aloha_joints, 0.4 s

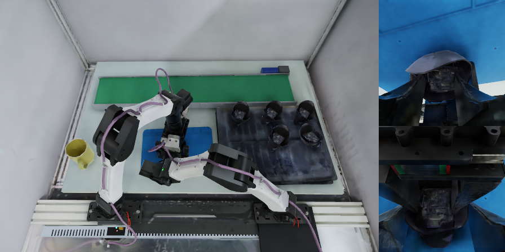R joints 75 134 86 -23 76 69, 266 87 27, 96 -17 -23, -17 -99 2, 76. L joints -34 117 84 -58 3 -23, 272 91 40, -3 -5 -100, -20 -98 6, 39. Camera -173 9 950, 50 2 -86, 1 -100 -2
[-0.601, 2.044, 1.469, -1.007, 0.052, -0.395, 0.46, 1.309, 2.342, 1.493, -0.400, 1.323, 1.211, 0.89]

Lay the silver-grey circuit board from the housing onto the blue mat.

[-0.598, 2.026, 1.518, -1.065, 0.045, -0.388, 0.33, 1.309, 2.342, 1.493, -0.400, 1.323, 1.211, 0.73]
